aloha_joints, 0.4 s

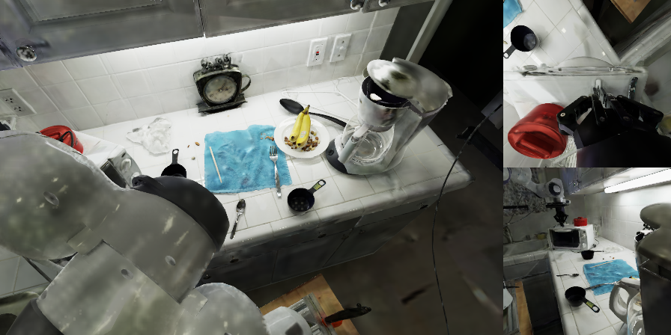R joints 10 12 22 -98 -5 107 -5, 535 298 219, -2 -1 -100, -62 78 0, 10. Camera 20 -25 817, 51 -24 -83, -46 -89 -2
[0.167, 0.202, 0.377, -1.702, -0.089, 1.866, -0.086, 0.12]

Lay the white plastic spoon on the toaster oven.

[0.172, 0.202, 0.371, -1.702, -0.089, 1.866, -0.087, 0.34]
